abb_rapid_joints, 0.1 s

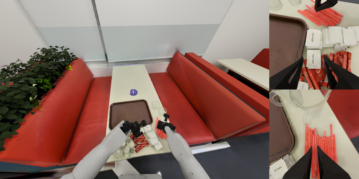R joints 10 -13 14 105 -60 -43 -53, 490 -178 36, 51 -3 -86, -32 -94 -16, 15. L joints 6 29 -40 -101 -9 42 44, 444 7 41, 19 -54 -82, -95 -33 0, 60. Torso joints -151. Base. Camera 159 61 807, 72 -1 -70, -1 -100 0
T_ROB_R: MoveAbsJ [9.8,-12.5,14.2,105.4,-60.4,-43.3,-52.5], vmax, fine, tool0;
T_ROB_R: g_MoveTo 15.5;
T_ROB_L: MoveAbsJ [6.0,29.3,-39.6,-101.3,-9.2,41.8,43.8], vmax, fine, tool0;
T_ROB_L: g_MoveTo 60.3;
Set_torso [-151.4];
Set_base [0.0,0.0,0.0];

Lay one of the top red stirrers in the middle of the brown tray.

T_ROB_R: MoveAbsJ [9.8,-12.6,14.3,105.2,-60.3,-43.0,-52.2], vmax, fine, tool0;
T_ROB_R: g_MoveTo 15.3;
T_ROB_L: MoveAbsJ [5.2,28.4,-39.0,-100.6,-10.9,41.0,44.3], vmax, fine, tool0;
T_ROB_L: g_MoveTo 59.9;
Set_base [-0.1,0.0,0.0];
